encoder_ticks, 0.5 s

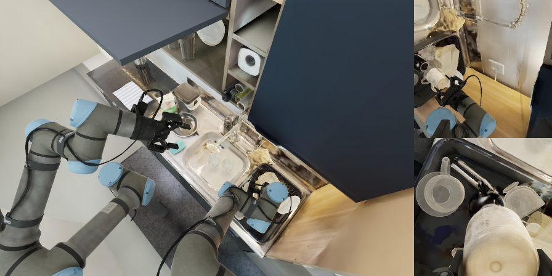R joints -80 -96 -131 -37 92 -105, 452 -300 253, 10 9 -99, 90 42 13, 69. L joints -68 -34 -116 -86 45 -65, 285 27 704, 64 -49 -59, 65 -6 76, 87. Camera 114 -256 1300, 33 33 -88, 71 -70 0
1141,959,553,1629,3099,853,69,1270,1658,727,1067,2562,1308,87

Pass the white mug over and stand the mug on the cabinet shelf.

1247,1122,530,1893,3349,1078,28,1270,1658,727,1067,2562,1308,87
